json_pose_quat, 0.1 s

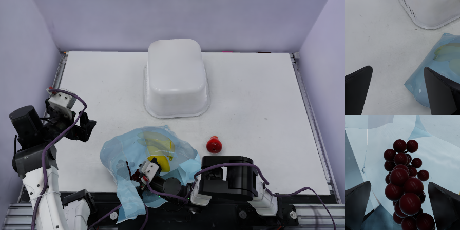R 127 155 55, 47 88 -10, 88 -47 0, 84. L 246 298 266, 84 -38 -38, -41 -91 1, 73. Camera -168 12 974, 51 1 -86, 0 -100 -1
{"right": {"position": [0.127, 0.155, 0.055], "rotation": [0.344, -0.639, -0.380, -0.574], "gripper": 0.084}, "left": {"position": [0.246, 0.298, 0.266], "rotation": [0.118, 0.814, -0.171, 0.543], "gripper": 0.073}}

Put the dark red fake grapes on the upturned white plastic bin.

{"right": {"position": [0.121, 0.155, 0.045], "rotation": [0.335, -0.647, -0.389, -0.564], "gripper": 0.068}, "left": {"rotation": [0.118, 0.814, -0.172, 0.543], "gripper": 0.072}}
